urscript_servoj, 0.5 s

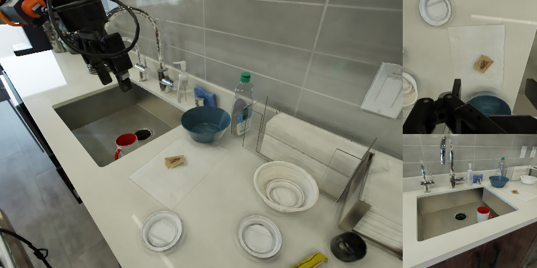R joints -3 -31 -1 -142 -7 118 0, 415 -53 303, 11 -11 -99, 1 99 -10, 80. Camera 227 -455 494, 58 53 -62, 66 -75 -3
servoj([-0.0567, -0.5356, -0.0159, -2.4708, -0.1257, 2.0609, 0.0073])
rq_move(24)

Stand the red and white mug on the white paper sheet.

servoj([-0.0072, -0.4032, 0.0565, -2.4830, -0.0704, 2.1781, 0.1222])
rq_move(36)
